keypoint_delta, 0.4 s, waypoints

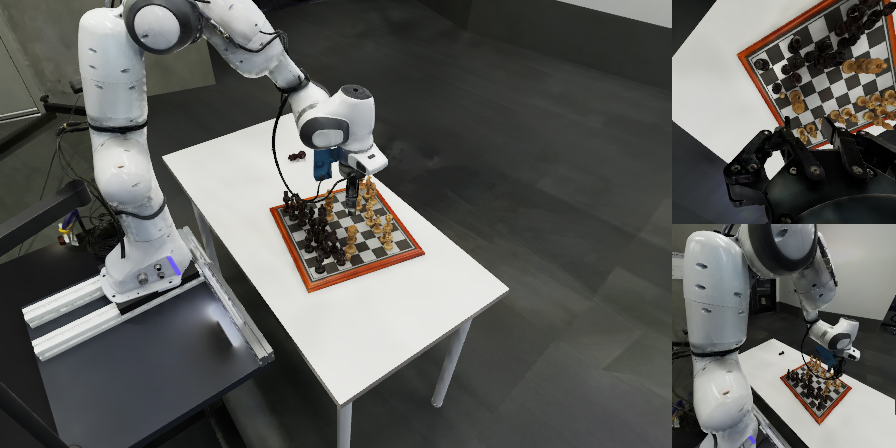R 44 814 920, 0 100 0, 10 0 100, 48. Camera 1013, 0 69 72, 100 0 0

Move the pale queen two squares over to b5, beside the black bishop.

R499498501501500494502501503
